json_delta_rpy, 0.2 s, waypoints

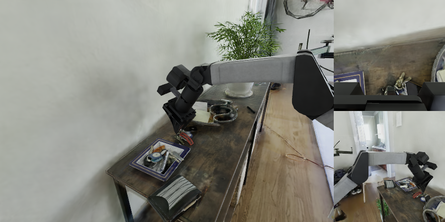R 586 -34 50, 55 -9 -83, -15 -99 0, 37. Camera 299 437 393, 53 -73 -43, -83 -56 -7

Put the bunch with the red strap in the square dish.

{"arm": {"position": {"x": -3.6, "y": -1.6, "z": -21.4}, "rotation": {"roll": 0.1, "pitch": 2.9, "yaw": 0.4}}}
